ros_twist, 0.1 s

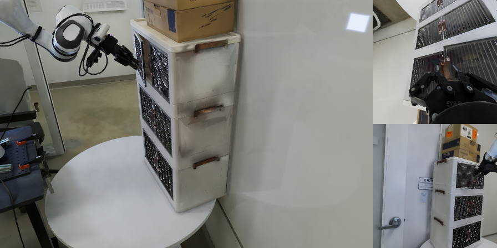R 661 -215 687, 67 -37 -64, 49 87 1, 42. Camera 259 -1349 1125, 42 74 -52, 87 -49 0

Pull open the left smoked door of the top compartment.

twist: {linear: {x: 0.020, y: 0.005, z: -0.002}, angular: {x: 0.02, y: 0.05, z: 0.12}}
gripper: {position: 0.042}
